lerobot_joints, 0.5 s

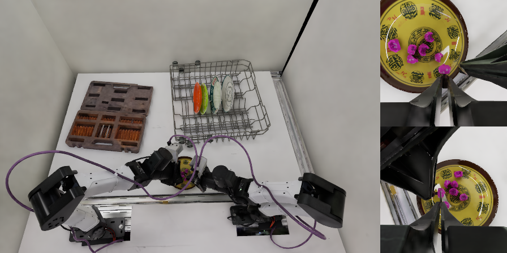R joints 59 60 6 32 0 0, 154 -54 74, 48 79 -37, 85 -52 0, 2. L joints -58 86 39 0 7 -35, 154 -16 63, 26 -64 -73, -50 -73 46, 10. Camera -166 -9 984, 52 -7 -85, -10 -99 2
{"right_j1.pos": 58.9, "right_j2.pos": 60.0, "right_j3.pos": 6.2, "right_j4.pos": 31.9, "right_j5.pos": 0.2, "right_j6.pos": 0.1, "right_grip.pos": 3, "left_j1.pos": -58.1, "left_j2.pos": 85.9, "left_j3.pos": 38.9, "left_j4.pos": -0.3, "left_j5.pos": 6.9, "left_j6.pos": -35.4, "left_grip.pos": 12}

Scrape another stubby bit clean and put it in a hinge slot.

{"right_j1.pos": 60.8, "right_j2.pos": 63.4, "right_j3.pos": 5.1, "right_j4.pos": 34.9, "right_j5.pos": 0.5, "right_j6.pos": 0.3, "right_grip.pos": 0, "left_j1.pos": -58.1, "left_j2.pos": 85.9, "left_j3.pos": 38.9, "left_j4.pos": -0.3, "left_j5.pos": 6.9, "left_j6.pos": -35.4, "left_grip.pos": 0}
